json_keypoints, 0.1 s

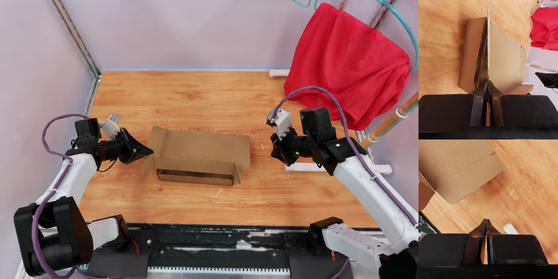R 245 -172 156, 44 54 -72, 76 -65 -2, 0. L 270 235 119, 56 -60 -57, 15 -61 78, 2. Camera -117 12 855, 51 2 -86, 2 -100 -2
{"right": {"points": [191.9, -236.1, 242.1, 237.5, -165.3, 156.0, 252.6, -178.3, 155.7]}, "left": {"points": [202.9, 306.5, 187.8, 271.6, 228.0, 127.5, 268.3, 241.1, 110.6]}}

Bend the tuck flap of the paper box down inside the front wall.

{"right": {"points": [191.8, -235.9, 241.9, 237.4, -165.1, 155.8, 252.5, -178.1, 155.5]}, "left": {"points": [206.4, 309.5, 187.3, 279.0, 236.1, 125.3, 276.4, 249.0, 110.2]}}
